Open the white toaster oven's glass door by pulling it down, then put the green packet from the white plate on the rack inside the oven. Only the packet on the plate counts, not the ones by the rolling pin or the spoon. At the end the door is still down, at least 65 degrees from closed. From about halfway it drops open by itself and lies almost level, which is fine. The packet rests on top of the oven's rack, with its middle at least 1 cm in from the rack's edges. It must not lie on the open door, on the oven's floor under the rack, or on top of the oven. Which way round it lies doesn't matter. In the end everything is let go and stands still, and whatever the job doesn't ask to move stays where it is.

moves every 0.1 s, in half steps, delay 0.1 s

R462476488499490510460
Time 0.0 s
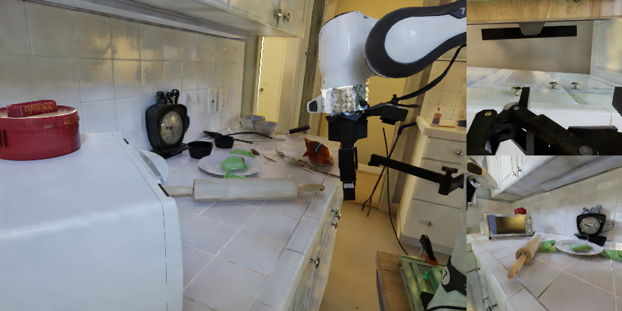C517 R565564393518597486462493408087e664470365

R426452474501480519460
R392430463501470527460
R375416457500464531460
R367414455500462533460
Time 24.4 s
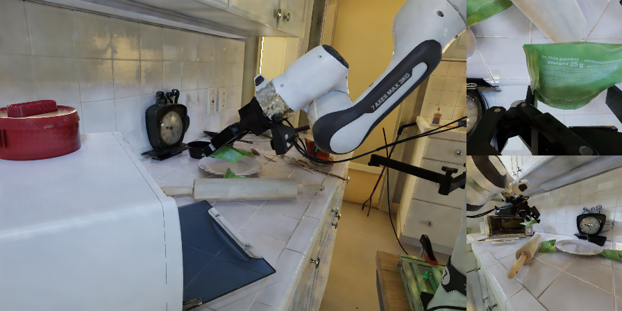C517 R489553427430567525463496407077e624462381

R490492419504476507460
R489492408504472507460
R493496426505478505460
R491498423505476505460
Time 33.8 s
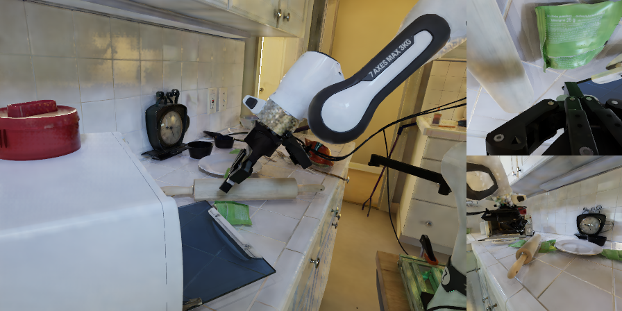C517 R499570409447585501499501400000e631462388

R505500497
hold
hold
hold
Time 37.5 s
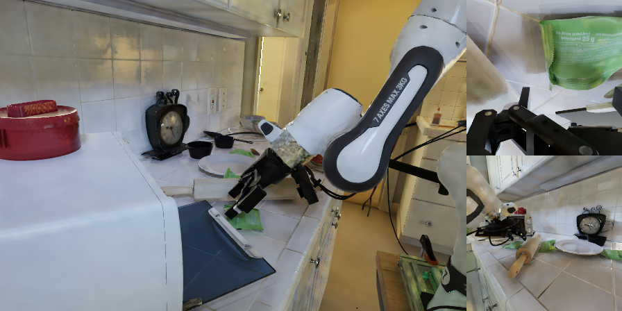C517 R501580406436577508494506400087e621463388

hold
R509500488499494502500
R517502475499490504500
R521502468497490505500
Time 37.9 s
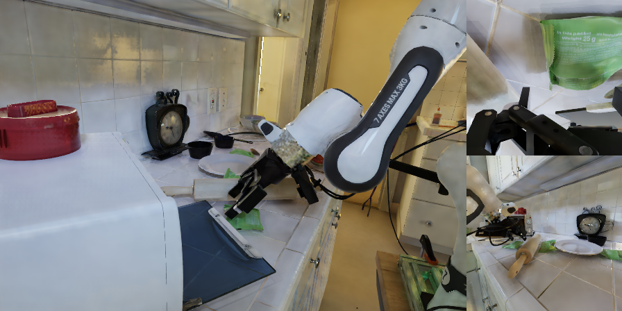C517 R501581406436576508496507400087e621463388

R518506470495492505500
R513510474495496503500
R507512483
R503514490
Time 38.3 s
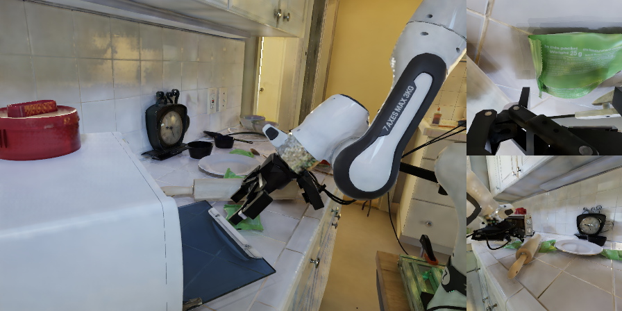C517 R502582403435576506499506400087e621463390

R500516494
R498518499
R496520499
R496520501
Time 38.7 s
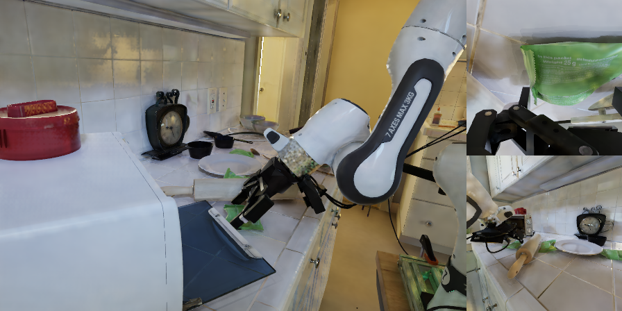C517 R503584402434575504499504400087e619464391

R494514500
R493508502
R493502504
R491500504
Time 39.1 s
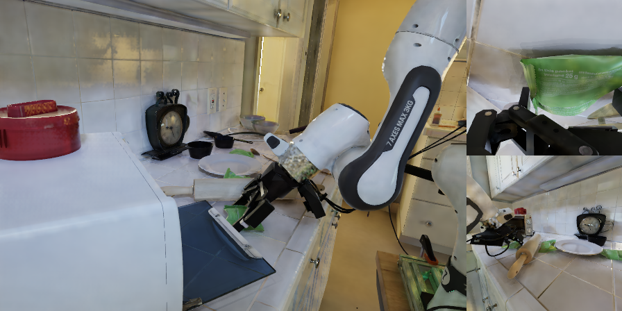C517 R503587401434575504499504400087e616464390

R491498504
R491496504
R493496504
R495498505
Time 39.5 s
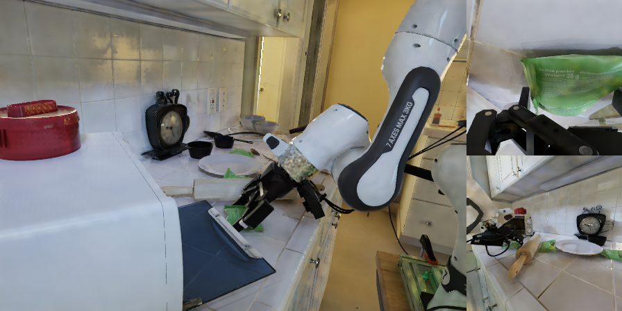C517 R503587402434575504499505400087e615464390

hold
hold
hold
hold
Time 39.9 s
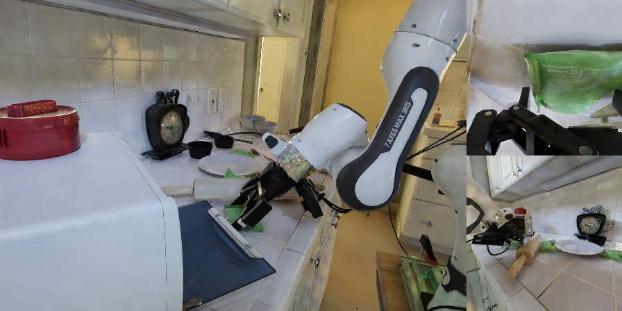C517 R502586402434575505499505400087e615464389

hold
hold
R501500498500500500460
R501500498500500500460
R501500498500500500460
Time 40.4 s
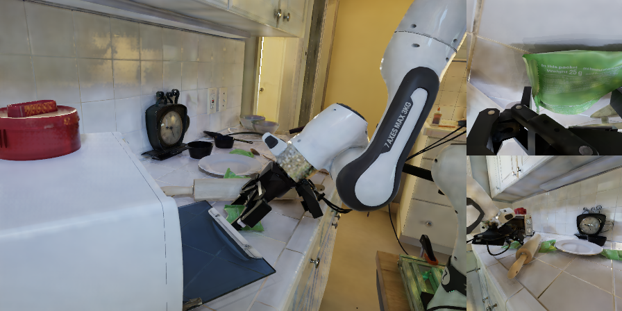C517 R502586402434575505499505400081e615464389

R502502499500500500460
R502502499500500500460
R502502499500500500460
hold
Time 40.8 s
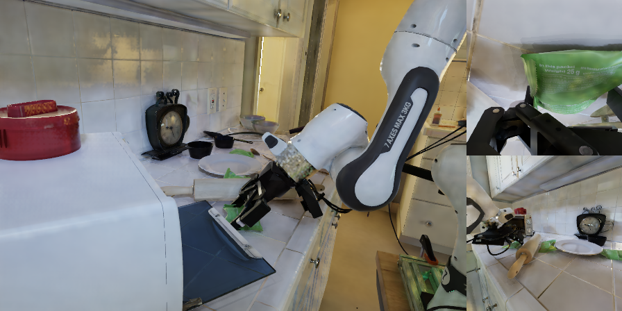C517 R502586402434575505499505400078e615464389

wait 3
R504486499
R508470500
R508444500
R510420501
R503400495498494501490
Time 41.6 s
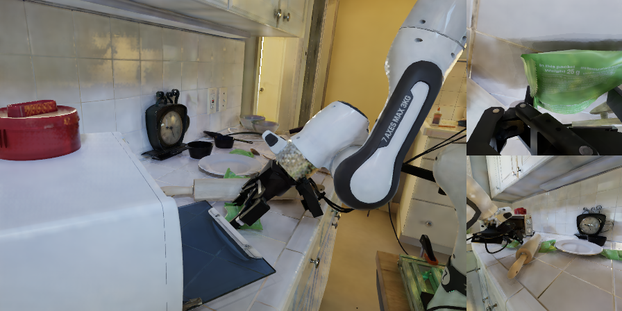C517 R502584402435576507496506400078e618463388

R494388490498492501490
R495410495499492502490
R498438499501494502490
R503464503
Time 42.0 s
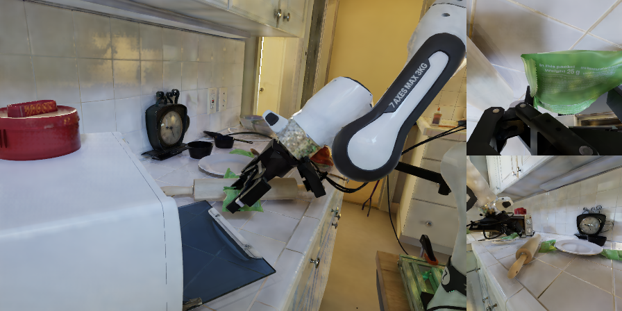C517 R501573400434575505497504400078e629462386

R505484505
R507490504
R507492506
R505490503
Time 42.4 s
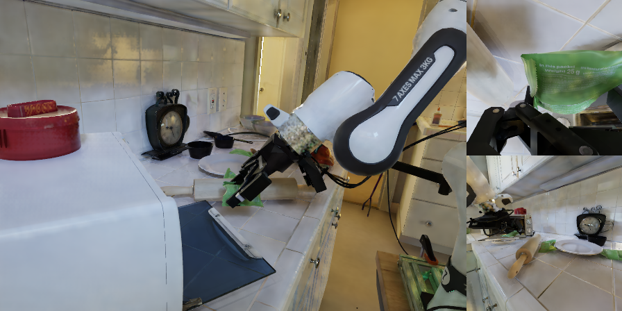C517 R501571400434575505497505400078e631462385

R503490503
R502492501
R500496500
hold
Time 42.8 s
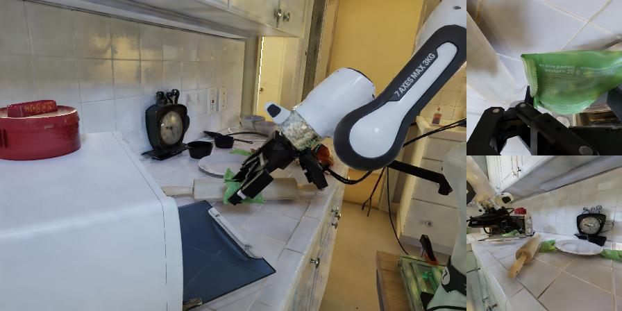C517 R502569401434575505499505400078e633462385

hold
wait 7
R483488477498504508490
R468474456496506515490
R457466443497508520490
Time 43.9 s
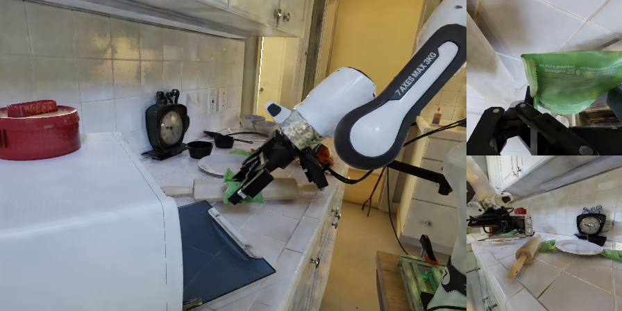C517 R502569400434575504499505400078e634462385

R448462431496510524490
R445464428495510526490
R444466436496510524490
R443470435494508523490
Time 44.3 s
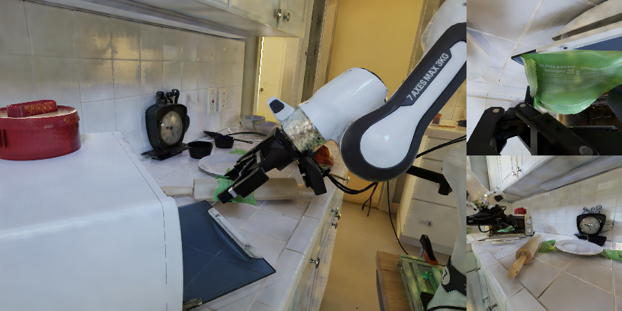C517 R496563389426567505496503400078e630462382

R438470430494506523490
R440472430494504523490
R439476424496498522490
R439480418496494522490
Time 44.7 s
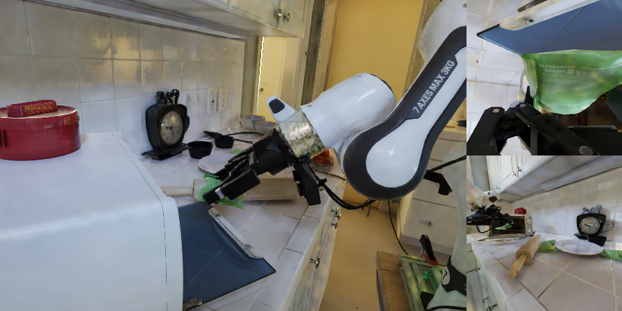C517 R490559379419559505495501400078e624462378

R442482421497492520490
R437484415497486520490
R434486412497482520490
R436490419497480520490
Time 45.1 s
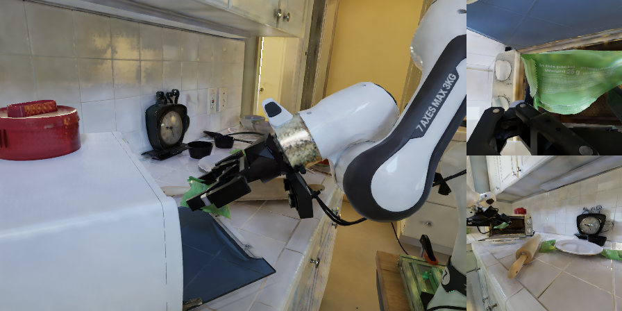C517 R483556368415552500500501400078e616463376

R426496427498476516490
R417504431498472514490
R421504448499474510490
R411510462498474508490
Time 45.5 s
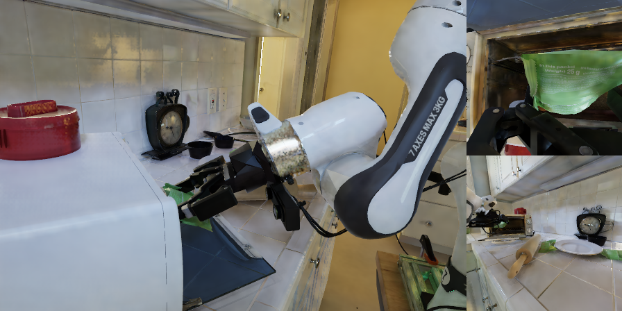C517 R475556357412547490513502401078e607465374

R407514467498474506490
R412514473497478505490
R417518476497484503490
R426518474495488503490
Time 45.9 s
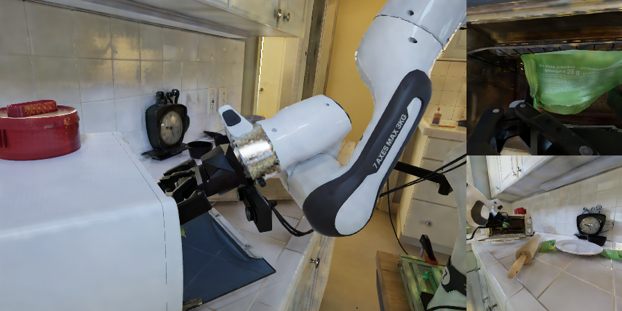C517 R465557354413545480524504403078e597468374

R435516471495490503490
R448514470495492503490
R457512474496494501490
R463510476494494500490
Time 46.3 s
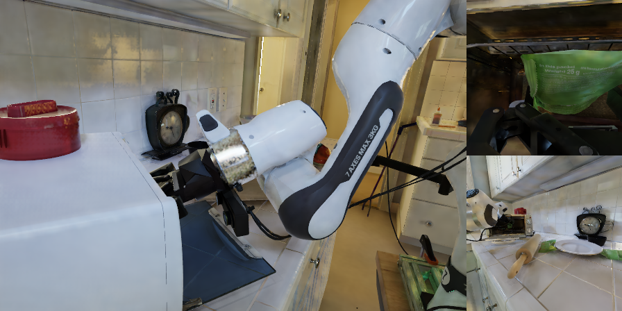C517 R457559352413545478527505404078e590472374

R469508477494496500490
R470508482494496500490
R472510482496496499490
R474510481496496499490
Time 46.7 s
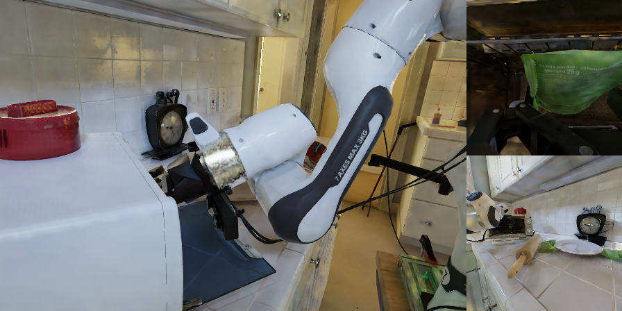C517 R453560351413544477528505404078e586474373

R476512481
R482510483494496498490
R487508486494496498490
R491508487
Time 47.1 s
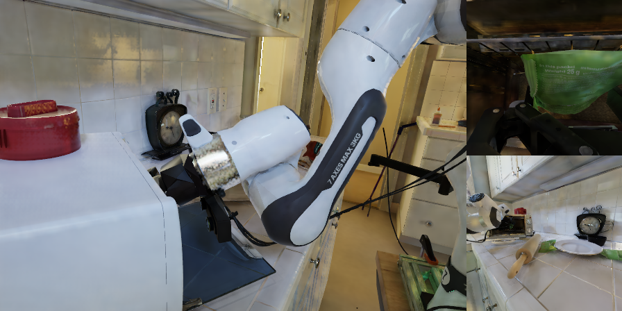C517 R451560350413544477528505404078e585475373

R493506488
R493504486
R495504486
R494504490
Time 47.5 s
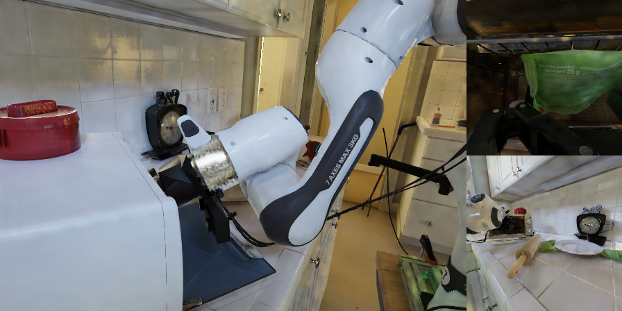C517 R450560349413544476529504404078e584476373

R495504495
R497502497
hold
hold
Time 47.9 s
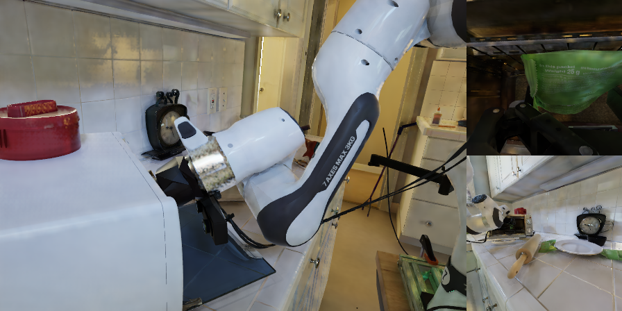C517 R450561348414544474530503405078e583476374

hold
hold
hold
R502500501502500501514
R502500501502500501509
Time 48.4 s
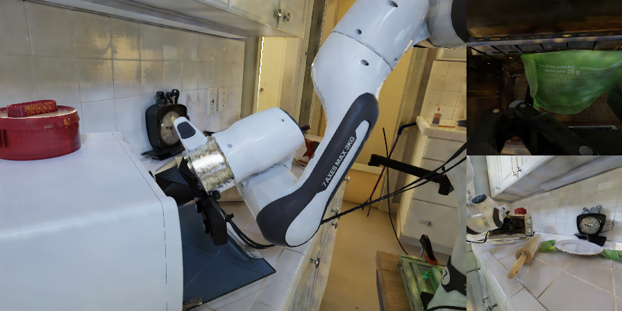C517 R449561348414544474530502405078e583476374

R502500501502500501509
hold
hold
hold
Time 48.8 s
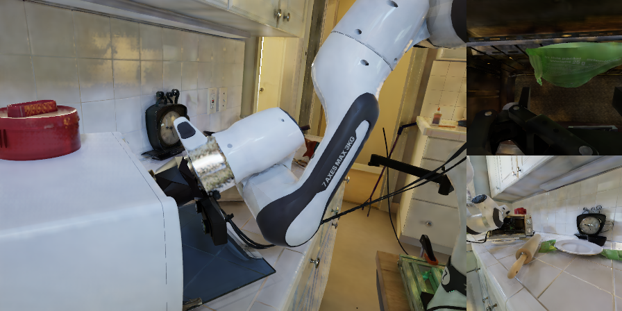C517 R449561348414544474530502405087e583476374

hold
hold
hold
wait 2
R524488510
